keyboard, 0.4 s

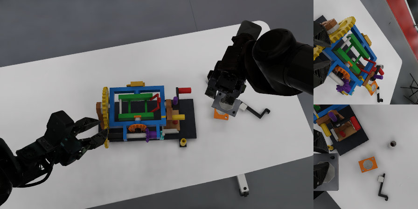R 171 821 339, 3 100 5, 90 0 -43, 18. L -158 871 274, 53 64 56, 72 0 -69, 27. Camera 1099, 0 93 37, 100 0 0

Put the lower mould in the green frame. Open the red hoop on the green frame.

R> a47 f1 w4 q6 x16 L> z2
